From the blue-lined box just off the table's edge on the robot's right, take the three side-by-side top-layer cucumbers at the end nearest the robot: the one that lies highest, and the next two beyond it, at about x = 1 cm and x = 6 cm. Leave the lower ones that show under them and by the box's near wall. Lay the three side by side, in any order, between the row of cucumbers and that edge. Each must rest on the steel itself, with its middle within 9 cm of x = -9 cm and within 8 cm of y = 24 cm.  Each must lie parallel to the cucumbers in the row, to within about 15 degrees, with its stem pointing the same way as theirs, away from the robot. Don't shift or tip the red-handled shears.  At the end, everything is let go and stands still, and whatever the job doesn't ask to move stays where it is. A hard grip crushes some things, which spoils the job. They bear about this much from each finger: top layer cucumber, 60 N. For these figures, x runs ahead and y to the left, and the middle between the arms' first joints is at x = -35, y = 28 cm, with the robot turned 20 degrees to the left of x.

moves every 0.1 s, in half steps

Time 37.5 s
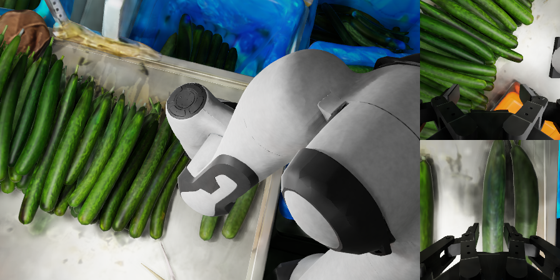C571 R508774328520598493591479464038e542616288 L403705320499600499521499402085e429619205

R500488500
R500462500
R503438502500498500500
R520416510499506502500
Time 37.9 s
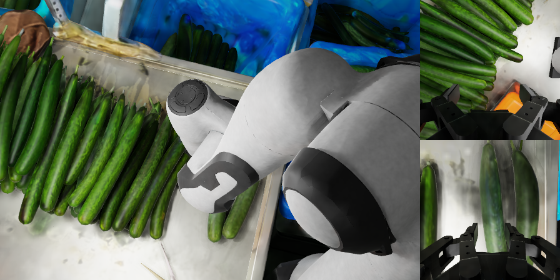C571 R508772330519598493591480464040e543616287 L403705320499600499521499402085e429619205

R538398516498514503500
R571406529495526506500
R596418538494536511500
R624448539491548518500
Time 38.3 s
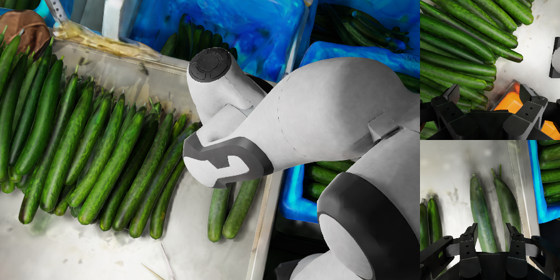C571 R516761339515599492586483451040e550613279 L403705320499600499521499402085e429619205

R639472536489558521500
R641494527491562526500
R633508521494564528500
R620516514499566527500
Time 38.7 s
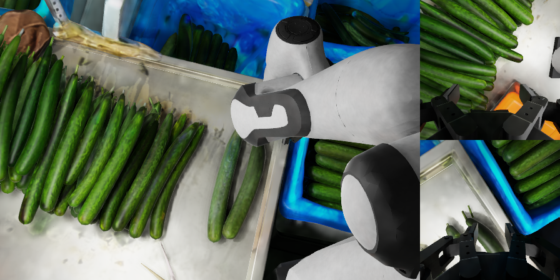C571 R540761347500599487566490426040e557613279 L403705320499600499521499402085e429619205

R613524511503566525500
R606530506507566523500
R604534502510568523500
R604538496514568518500
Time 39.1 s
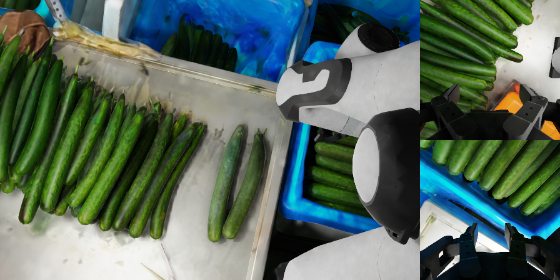C571 R559765351486599495535500406040e561614283 L403705320499600499521499402085e429619205

R603540491515568514500
R602542482518566506500
R598542477519564502500
R588542467518558496500
